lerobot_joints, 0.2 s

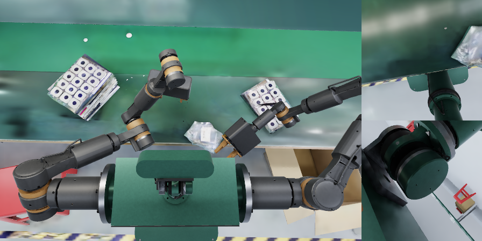R joints 6 51 112 114 7 49 -30, 153 -179 146, -60 74 -30, -31 -56 -77, 71. L joints -137 -138 134 -87 -15 148 -61, 357 19 228, 0 -1 -100, -22 -97 1, 72. Camera -45 -5 1122, 33 -1 -94, 0 -100 1
{"right_j1.pos": 5.9, "right_j2.pos": 51.1, "right_j3.pos": 111.8, "right_j4.pos": 114.3, "right_j5.pos": 6.7, "right_j6.pos": 49.1, "right_j7.pos": -29.6, "right_grip.pos": 98, "left_j1.pos": -136.7, "left_j2.pos": -138.2, "left_j3.pos": 133.8, "left_j4.pos": -86.7, "left_j5.pos": -15.1, "left_j6.pos": 147.9, "left_j7.pos": -60.8, "left_grip.pos": 100}

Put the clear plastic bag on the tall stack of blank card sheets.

{"right_j1.pos": 2.9, "right_j2.pos": 46.3, "right_j3.pos": 107.8, "right_j4.pos": 115.7, "right_j5.pos": 13.7, "right_j6.pos": 48.4, "right_j7.pos": -24.8, "right_grip.pos": 96, "left_j1.pos": -136.7, "left_j2.pos": -138.2, "left_j3.pos": 133.8, "left_j4.pos": -86.7, "left_j5.pos": -15.1, "left_j6.pos": 147.9, "left_j7.pos": -60.8, "left_grip.pos": 100}
